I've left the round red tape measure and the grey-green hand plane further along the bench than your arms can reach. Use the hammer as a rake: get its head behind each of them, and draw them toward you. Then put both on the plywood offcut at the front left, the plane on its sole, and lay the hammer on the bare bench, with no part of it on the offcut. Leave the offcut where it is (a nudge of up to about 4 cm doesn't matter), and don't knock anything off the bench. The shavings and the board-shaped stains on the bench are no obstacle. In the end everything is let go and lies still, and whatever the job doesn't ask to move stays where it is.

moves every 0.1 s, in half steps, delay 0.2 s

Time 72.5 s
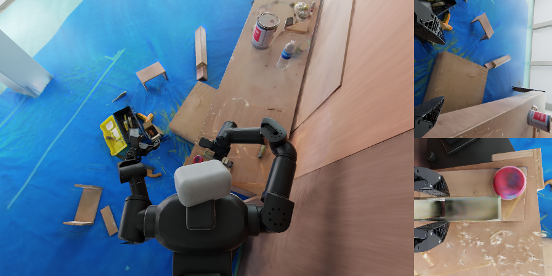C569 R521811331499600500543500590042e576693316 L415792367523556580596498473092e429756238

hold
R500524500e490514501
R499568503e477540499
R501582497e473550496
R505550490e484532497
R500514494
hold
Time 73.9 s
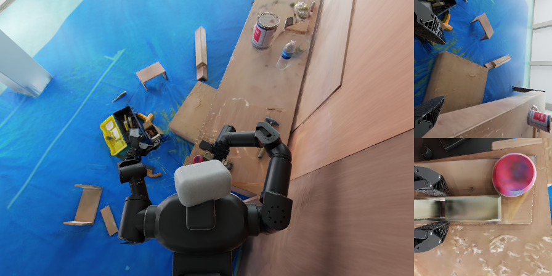C569 R521823332499600500543500590049e573699316 L415792367523556580596498473092e429756238

hold
hold
hold
hold
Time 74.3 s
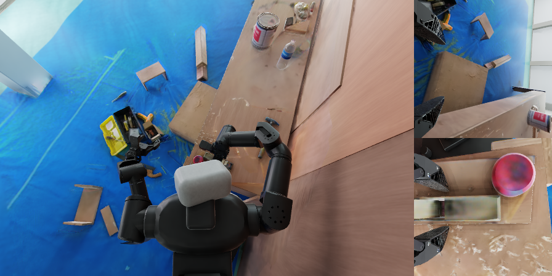C569 R520822332499600501543500590064e573699316 L415792367523556580596498473092e429756238

R502482499
R502464499
R499434504
R497416505
R496412508
R498416507
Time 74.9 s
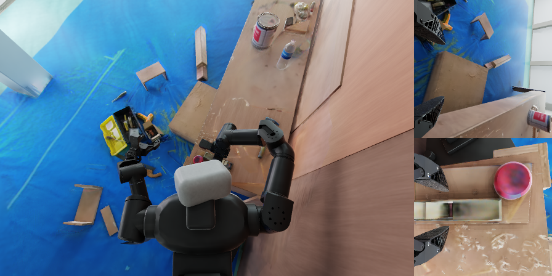C569 R521814331500600500543500590064e575694316 L415792367523556580596498473092e429756238

R500436506
R498452507
R501476502
R501490502
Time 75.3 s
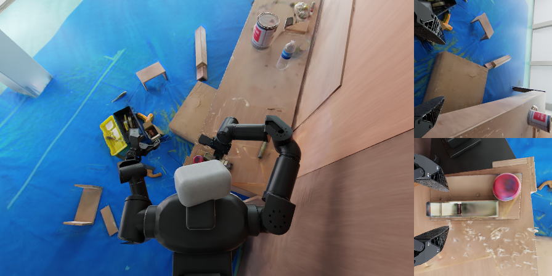C569 R520800331499600500543500590064e578686317 L415792367523556580596498473092e429756238

R503496501
R501498502
hold
hold
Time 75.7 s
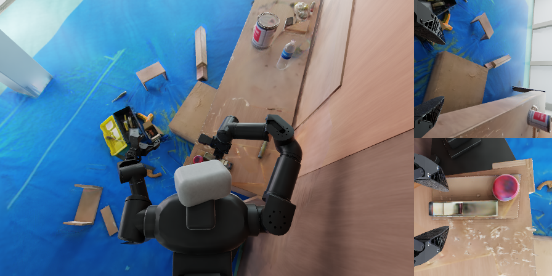C569 R520798332499600501543500590064e579685317 L415792367523556580596498473092e429756238

hold
hold
hold
hold
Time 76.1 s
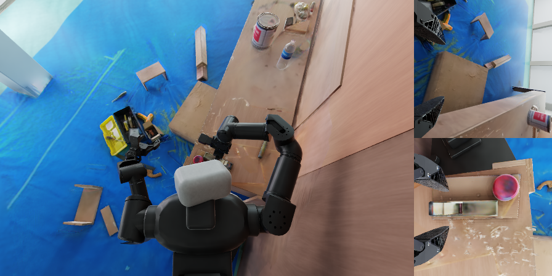C569 R520798332499600501543500590064e579685317 L415792367523556580596498473092e429756238

hold
hold
hold
hold
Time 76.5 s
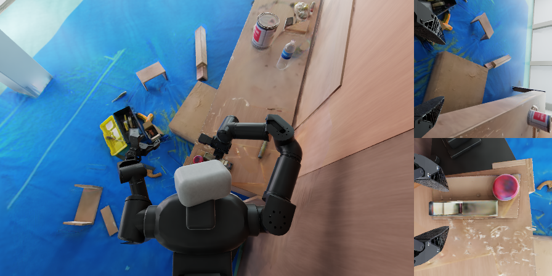C569 R520798332499600501543500590064e579685317 L415792367523556580596498473092e429756238

hold
hold
hold
hold
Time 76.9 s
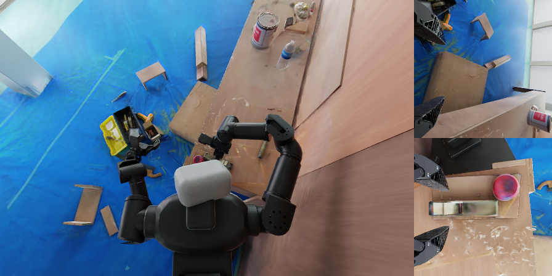C569 R520798332499600501543500590064e579685317 L415792367523556580596498473092e429756238

done
